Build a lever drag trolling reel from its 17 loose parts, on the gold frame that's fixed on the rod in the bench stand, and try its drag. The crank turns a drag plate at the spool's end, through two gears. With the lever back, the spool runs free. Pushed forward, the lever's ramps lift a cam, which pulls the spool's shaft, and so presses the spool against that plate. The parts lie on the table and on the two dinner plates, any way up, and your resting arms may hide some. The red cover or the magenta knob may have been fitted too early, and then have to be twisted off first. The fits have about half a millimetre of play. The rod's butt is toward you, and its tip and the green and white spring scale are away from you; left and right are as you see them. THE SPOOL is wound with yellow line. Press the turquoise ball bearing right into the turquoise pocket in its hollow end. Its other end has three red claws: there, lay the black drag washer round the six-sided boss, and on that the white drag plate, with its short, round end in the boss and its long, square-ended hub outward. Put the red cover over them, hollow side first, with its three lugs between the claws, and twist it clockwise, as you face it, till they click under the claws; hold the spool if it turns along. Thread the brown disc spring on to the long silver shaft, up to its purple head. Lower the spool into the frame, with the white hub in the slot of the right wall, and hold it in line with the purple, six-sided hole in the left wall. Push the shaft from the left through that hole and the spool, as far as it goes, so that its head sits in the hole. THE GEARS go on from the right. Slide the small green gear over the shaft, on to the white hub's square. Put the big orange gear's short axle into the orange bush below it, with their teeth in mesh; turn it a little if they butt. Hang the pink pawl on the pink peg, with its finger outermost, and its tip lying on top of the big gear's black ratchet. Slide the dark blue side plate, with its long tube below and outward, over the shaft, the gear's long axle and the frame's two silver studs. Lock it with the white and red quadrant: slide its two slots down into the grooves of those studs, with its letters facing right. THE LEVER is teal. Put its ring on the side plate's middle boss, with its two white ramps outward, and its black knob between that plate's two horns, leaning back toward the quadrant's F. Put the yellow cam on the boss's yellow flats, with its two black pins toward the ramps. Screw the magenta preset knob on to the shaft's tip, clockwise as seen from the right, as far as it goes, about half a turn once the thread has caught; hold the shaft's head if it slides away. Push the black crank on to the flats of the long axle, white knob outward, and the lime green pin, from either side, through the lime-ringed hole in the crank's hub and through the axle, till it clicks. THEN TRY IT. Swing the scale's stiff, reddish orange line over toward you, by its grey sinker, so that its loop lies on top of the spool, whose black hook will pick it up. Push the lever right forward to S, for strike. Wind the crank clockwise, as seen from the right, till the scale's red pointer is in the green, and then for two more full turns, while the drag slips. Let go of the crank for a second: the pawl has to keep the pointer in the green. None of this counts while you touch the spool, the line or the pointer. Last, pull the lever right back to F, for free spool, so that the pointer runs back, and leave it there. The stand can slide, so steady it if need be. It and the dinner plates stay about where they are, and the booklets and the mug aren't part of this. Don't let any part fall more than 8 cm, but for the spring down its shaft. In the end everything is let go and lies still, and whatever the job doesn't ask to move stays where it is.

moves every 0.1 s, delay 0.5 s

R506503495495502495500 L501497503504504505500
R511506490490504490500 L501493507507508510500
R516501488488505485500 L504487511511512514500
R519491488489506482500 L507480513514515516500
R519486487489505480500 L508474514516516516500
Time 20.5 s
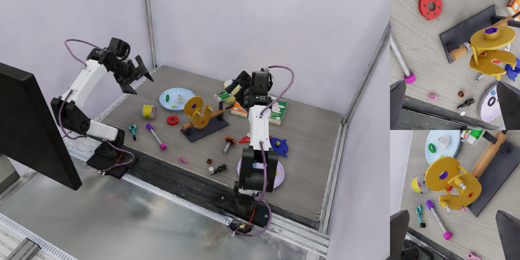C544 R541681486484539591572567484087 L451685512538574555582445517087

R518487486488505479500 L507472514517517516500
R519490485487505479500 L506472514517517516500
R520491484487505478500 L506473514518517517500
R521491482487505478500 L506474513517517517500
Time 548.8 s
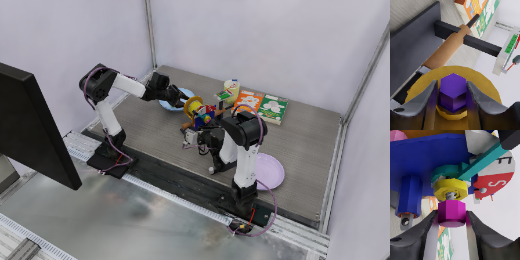C544 R516722492469505595514401510026 L499721530571553546547415525024

R498501502
R498500501
hold
hold
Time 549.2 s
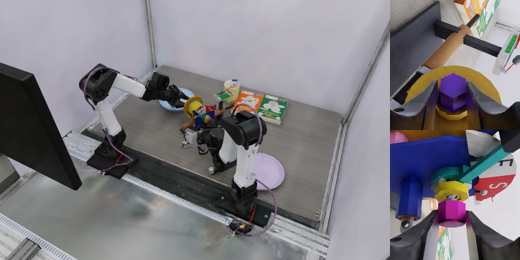C544 R516722493469505595514401510026 L499721530571553546547415525024

hold
hold
hold
hold
R499503500497499504490 L500500499
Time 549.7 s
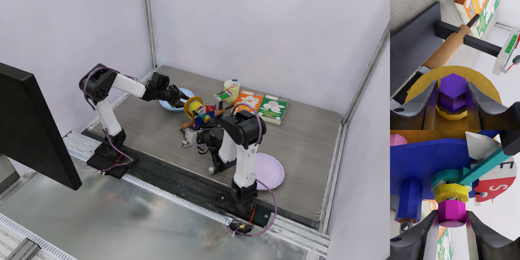C544 R516722493469505595514401510026 L499721530571553546547415525024

R499506500493499508490 L500500499500500500490
R498509500490499511490
R498512500487499514490 L500500500
R498511499485499518490
R498510499483498521490
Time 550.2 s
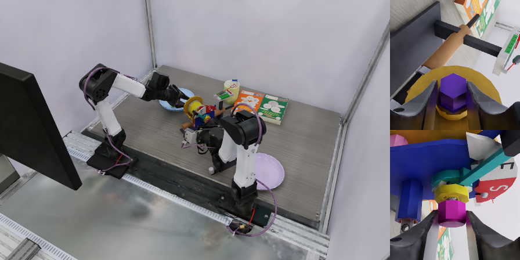C544 R515722493469506595514401510026 L499721530571553546547415525024

R498509499481498523490
R497509499481497525490
R497508498481497526490
R497507498481497526490
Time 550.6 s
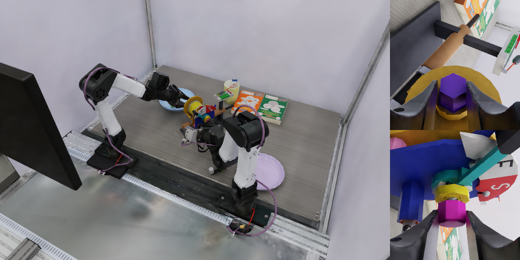C544 R515723493469508595523404515026 L499721530571553546547415525024

R496506498481497526490
R495505498482497526490
R495505498482497527490
R495504498482497527490
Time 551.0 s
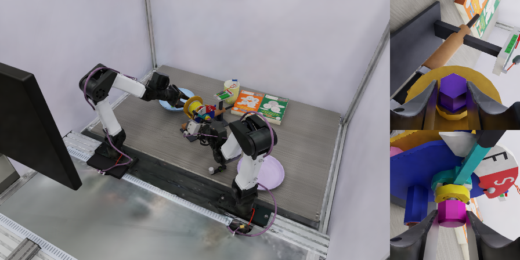C544 R515723493467514593542413527026 L499721530571553546547415525024

R495503498482497527490
R495502498482497527490
R495502498482497527490
R495501498483498527490
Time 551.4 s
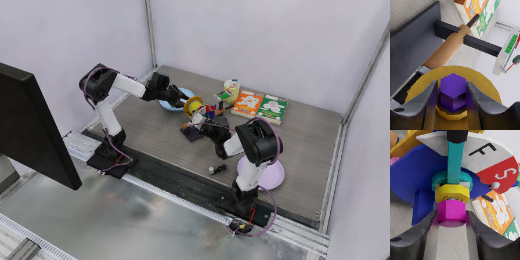C544 R515723493464519591559429538026 L499721530571553546547415525024

R495501498483498527490
R496500499483498526490
R497500499483498526490
R497499499483498526490
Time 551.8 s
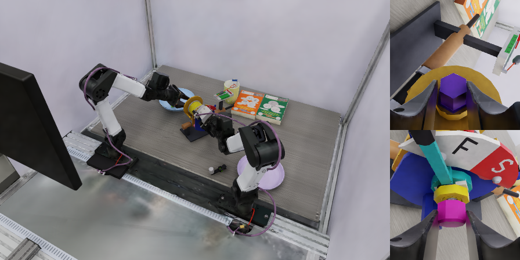C544 R515722493459522588573450547026 L499721530571553546547415525024

R496499499484498527490
R496499499484498527490
R497498500484498526490
R497498500484498526490
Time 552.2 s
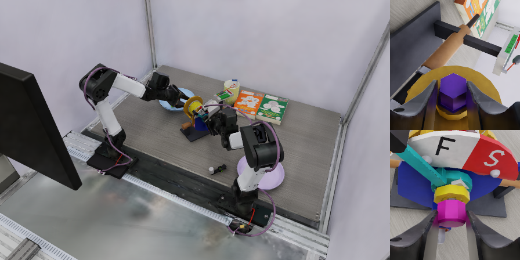C544 R515722493454525585582474552026 L499721530571553546547415525024

R498498500484498526490
R498498500484499526490
R499498501484499526490
R499497501485499525490
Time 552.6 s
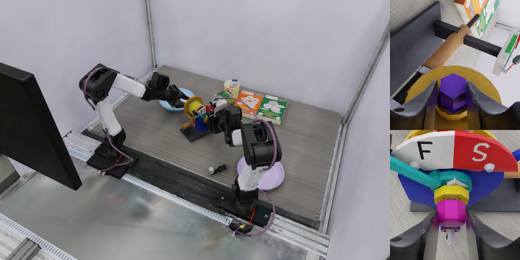C544 R515722494448525582585501553026 L499721530571553546547415525024

R500497501485499525490
R500497501485500525490
R500497501485500525490
R500497501486500525490
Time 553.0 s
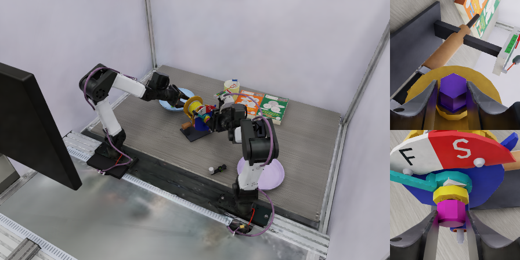C544 R515722494443524578581528551026 L499721530571553546547415525024

R500498501486500525490
R501498502486500524490
R500498502485500524490
R500498501485500524490
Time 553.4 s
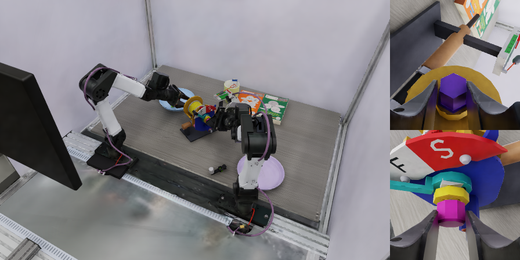C544 R515722494437522575572552545026 L499721530571553546547415525024

R500498501485500524490
R500498501485500524490
R500498501485500524490
R501499501485501524490
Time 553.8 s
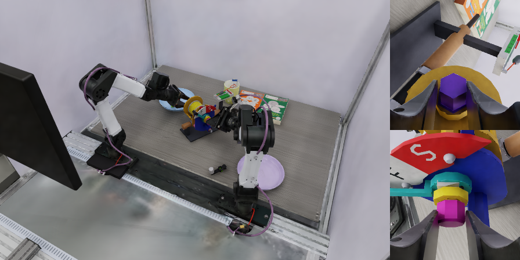C544 R515722494433517572558573537026 L499721530571553546547415525024

R501499501485501524490
R501499501485502524490
R501500500485502524490
R501500500485502523490
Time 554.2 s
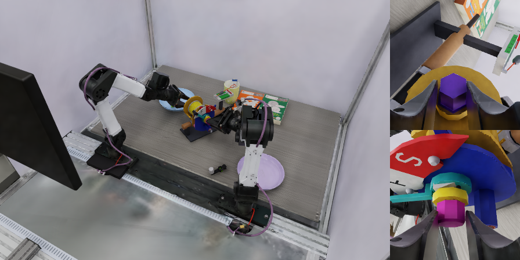C544 R515722494429512570540588526026 L499721530571553546547415525024

R501499500489503517490
R501499500492503511490
R501499500495503506490
R502500500497503504490
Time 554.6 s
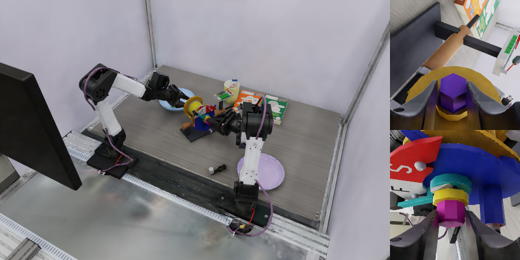C544 R514722494426506567519597513026 L499721530571553547547415525024

R502500500499503503490
R502500500500503502490
R502500500500503501490
R502500500500503501490
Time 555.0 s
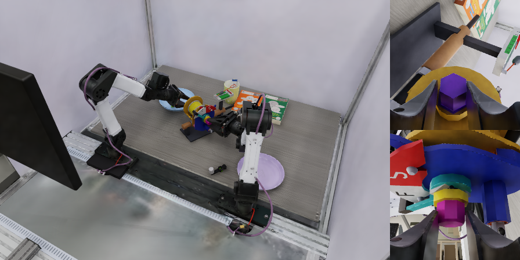C544 R514722494426502567507600504026 L499721530571553547547415524024

R502500500500503501490
R502500500501503500518
R502500499502503499518
R502500499502503499517
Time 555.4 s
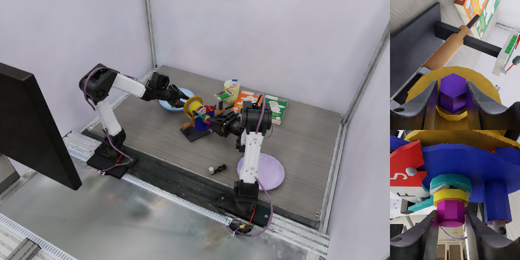C544 R514721494426502567506600503026 L499721530571553547547415524024

R502500499
R503500499
R503500499
R502500498
R502501498
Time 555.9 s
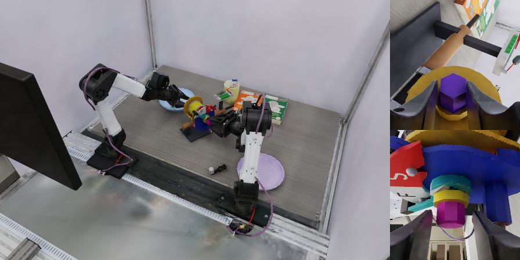C544 R514721494426502567506600503042 L499721530571553546547415525024

R502501498
R501500499
hold
hold
hold
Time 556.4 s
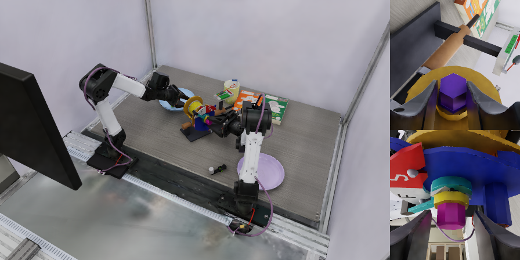C544 R515721495427502568506600504042 L499721530571553546547415525024

R501500499502500496500
R501501499504500492500
R501503499505500489500
R502506500504500488500
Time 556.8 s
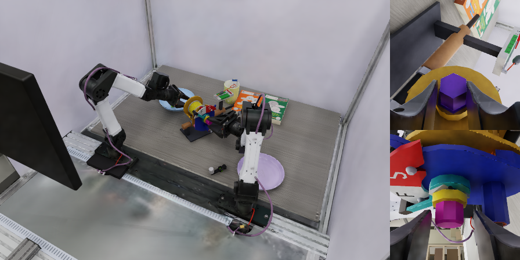C544 R515722494427502569507600505042 L499721530571553546547415525024

R502509500505500484500
R502509500507500481500
R501507501509500478500
R501506501511500477500
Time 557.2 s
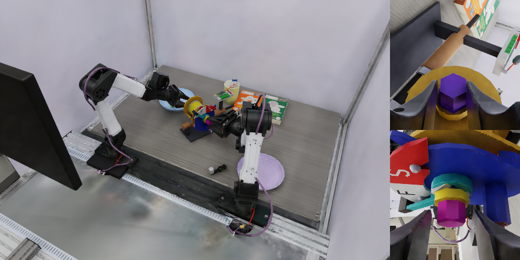C544 R515720494427501569512599511042 L499721530571553546547415525024

R500507502511500476500
R499507503511500475500
R499506503512500475500
R499504504513500475500
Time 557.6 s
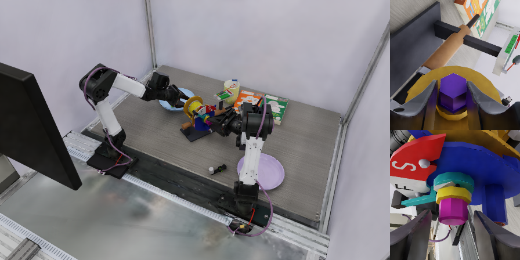C544 R515720494429506570528594520042 L499721530571553546547415525024

R500503504513500475500
R500503505513500475500
R500502505513500475500
R500501505514500475500
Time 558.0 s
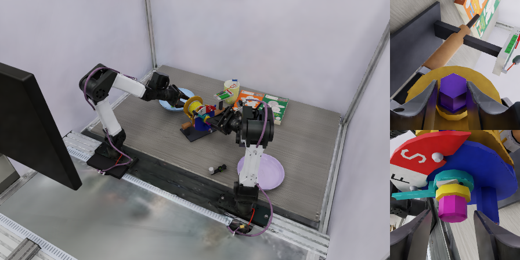C544 R515721493431513571549581532042 L499721530571553546547415525024

R500501505513500475500
R500500505514501475500
R501500504513501475500
R501500504514501475500
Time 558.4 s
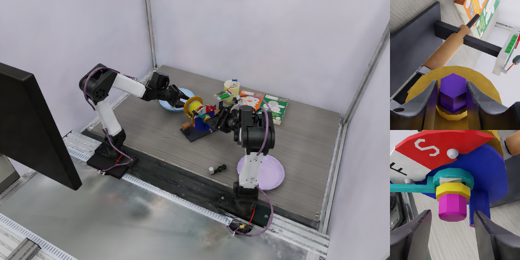C544 R515721493435518574566562542042 L499721530571553546547415525024

R501502503513501475500
R501504502513501475500
R501506501512501475500
R502508500512501475500
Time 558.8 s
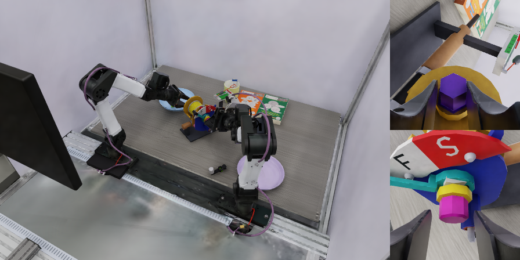C544 R514721493440522577578538550042 L499721530571553546547415525024

R503510499507502482500
R504510499503501489500
R504509499499501494500
R502507499498501497500
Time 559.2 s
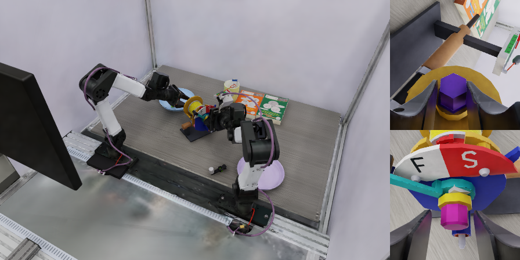C544 R514719494445522580583510554042 L499721530571553546547415525024

R501507499497500499500
R500506498
R499506498497500500500
R499505498
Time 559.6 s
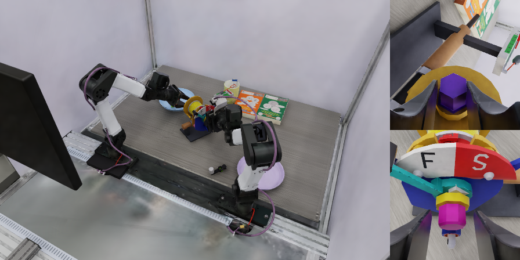C544 R514720494449523583584493554042 L499721530571553546547415525024

R498503499
R498502499
R498501500
hold
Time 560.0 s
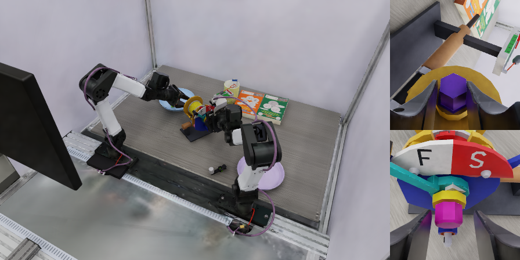C544 R515721494450525583584492553042 L499721530571553546547415525024

hold
hold
R500500501500500501460
R500500501500500500460
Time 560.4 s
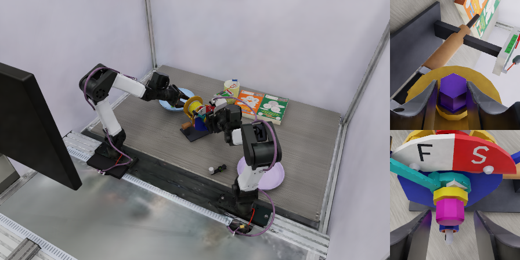C544 R515722494450526582584493554042 L499721530571553546547415525024

R500500501500500500471
R500500501500500500476
R500501501500500500476
R500500501500500500476
hold
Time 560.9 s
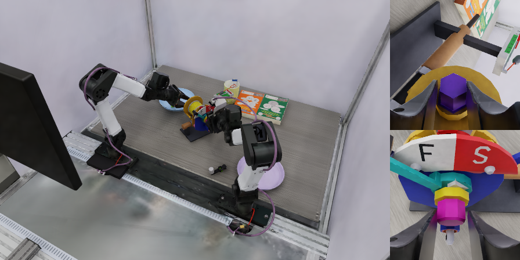C544 R515722494450526582584493554026 L499721530571553546547415525024

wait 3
R499500500497499506490
R498500499493499511490
R499500500490499515490
R498499500489499517490
R498499500488499518490
R498500499488499518490
R499500500488499518490
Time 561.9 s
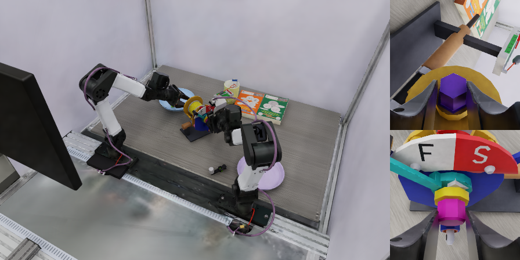C544 R515722494449526582584496553026 L499721530571553546547415525024

R499499500487499518490
R499500500487499519490
R499499500486500519490
R500500500500500500490
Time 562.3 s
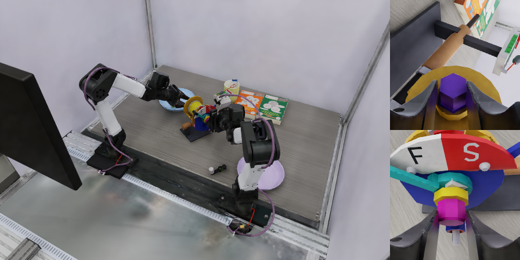C544 R515722494445525580583513553026 L499721530571553546547415525024

R500500500500500500490
hold
hold
hold
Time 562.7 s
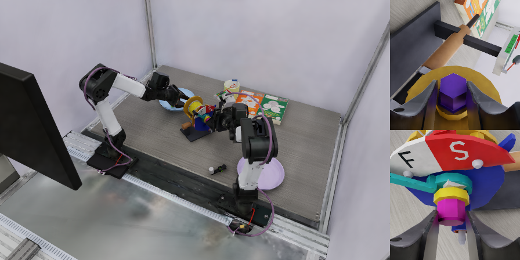C544 R515722494440523577580530553026 L499721530571553546547415525024

R501500499501501499521 L499500501500500500518
R501500499501501499521 L498500502500500500518
R501500499500501499520 L499500502500500500517
L496501507501497501500
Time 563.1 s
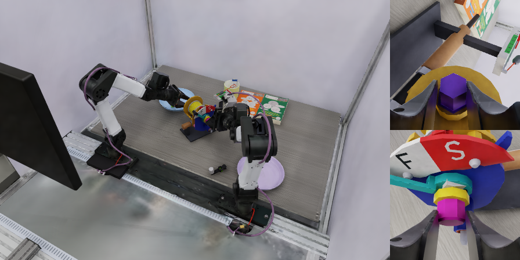C544 R515722494440523577579531553026 L499721530571553546547415524024

R500500498 L495502507501497502500
R500500498 L495502507500497502500
R500500498 L495502507500497502500
R500500498 L495502507501497502500
R500499498 L495502507501497502500
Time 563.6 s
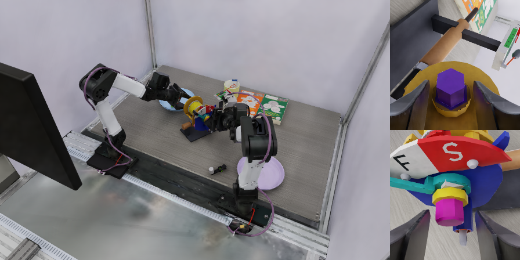C544 R515722494441523577580531552045 L500720528573552544547415524040

R500499498 L495502507500497502500
R500499498 L495502507500497502500
L495502507500497502500
L495502507501497502500
L495502507500497502500
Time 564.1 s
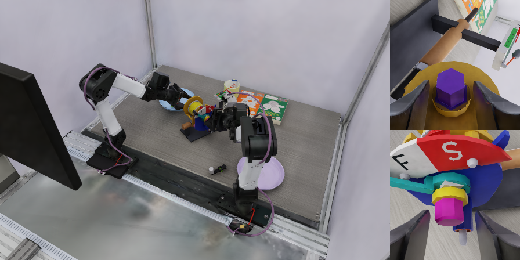C544 R515722494441524577580531551045 L500720528573552544547415524040

L495502507500497502500
L495502507501497502500
R501500499 L491503512506502503500
R502500497 L487505516512508504500
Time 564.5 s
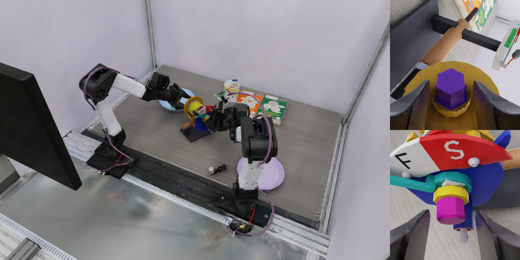C544 R515722493441523577580531552045 L500720528573552544547415524040

R504501495499501500500 L483507521517513506500
R505501495498501500500 L479507526522514507500
R507501495497502500500 L475508532526513508500
R508502496497502500500 L472511536527511510500
R508503495497502500500 L470514539528510511500
R509504495497502500500 L468517541528509512500
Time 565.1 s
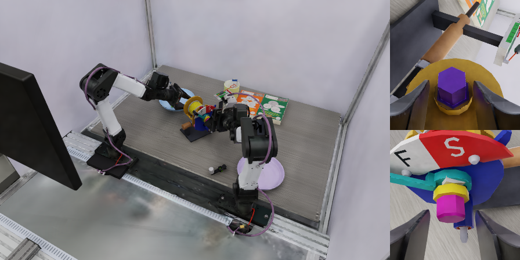C544 R515722493441524577580531552045 L501720526578550537548414516041

R509504495496502501500 L468518541528508512500
R509503495497502501500 L469517541528508511500
R508503495497501501500 L467519542528507512500
R507503494496501501500 L467521542528506512500
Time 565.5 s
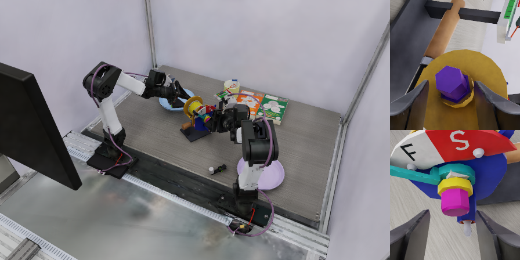C544 R515722491441525577580531551045 L499719527587542527547412488041

R506503494496501501500 L467521543528505513500
R506503493496501501500 L468518541528507512500
R506503493496501501500 L471512540529509511500
R507504493496501501500 L471510539529510510500
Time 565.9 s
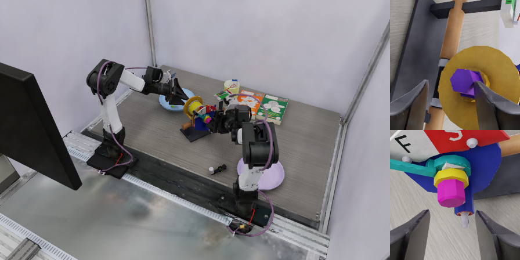C544 R517723489443527578581532549045 L495719530591537517541418461042

R506504494496501501500 L477509529516500508500
R505504495496501501500 L484508519504490506500
R504503495496501501500 L491506511493481505500
R504503496496502501500 L494504509488475504500
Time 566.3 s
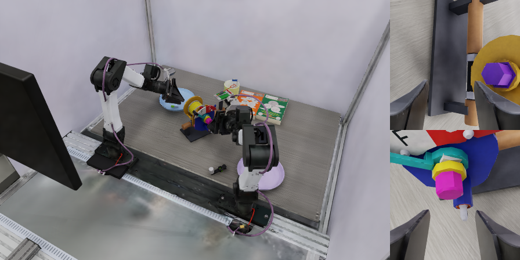C544 R519723488444529578582533547045 L490724535592538511537430439042

R505502496496502501500 L496500510486471504500
R505503497496503501500 L498494515487468503500
R506503497496504501500 L498492520487466503500
R506503498496504502500 L497494522486465503500
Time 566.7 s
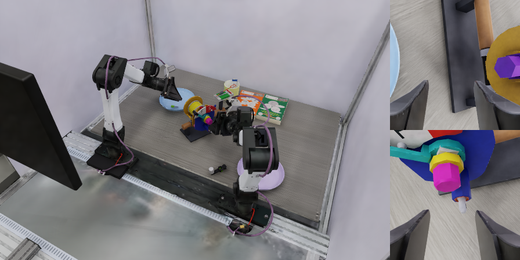C544 R519724486445530577582535545045 L489725536592538508532434432042

R506503498496504502500 L497496522485465503500
R506503498495505502500 L496496522485464502500
R507504498495505502500 L497496521485464502500
R507503498495505502500 L501493518486465501500
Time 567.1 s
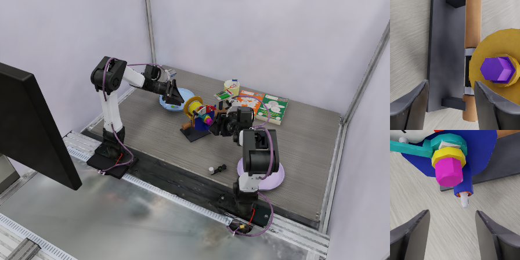C544 R519724485445532577582536544045 L492724531591540511540423450042

R507504498495505502500 L502492515485467500500
R507504498494506502500 L503492511484469499500
R507504498494506502500 L504491507484470498500
R506503498494506503500 L505491503484471497500
